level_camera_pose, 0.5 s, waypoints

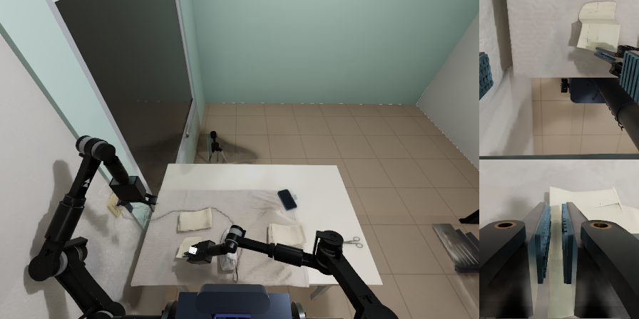R -269 1173 416, -67 72 17, 18 -6 98, 8. L -406 834 483, 2 100 -1, 100 -2 3, 84. Camera 1257, 0 73 68, 100 0 0
R433793354433572517518494598008 L398709371502600499600498503084

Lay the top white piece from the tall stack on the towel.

R430806339432572513517499599000 L398709371502600500600498503084
